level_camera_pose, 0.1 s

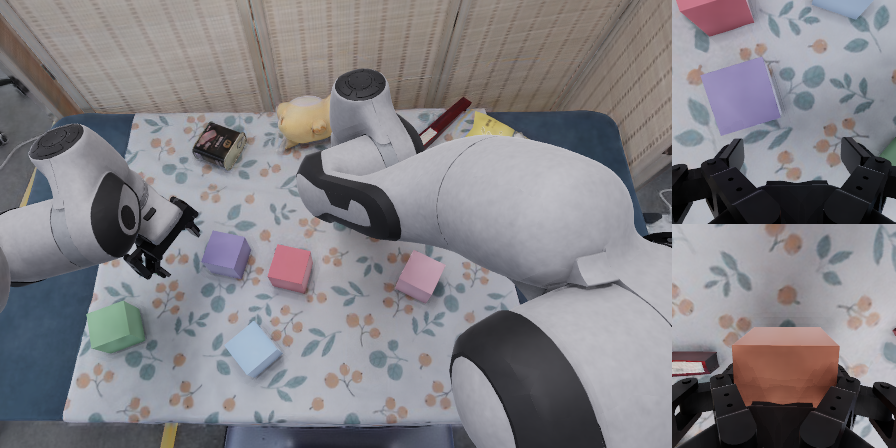R 24 775 411, 0 100 0, -75 0 -66, 65. L -312 755 286, 13 99 -8, -48 -1 -88, 85. Camera 871, -2 91 41, 100 2 0
R506694353500600500425500434065 L422689321513599492452499412085

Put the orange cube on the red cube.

R502688348500600499431499427024 L413687319520596483439499421085
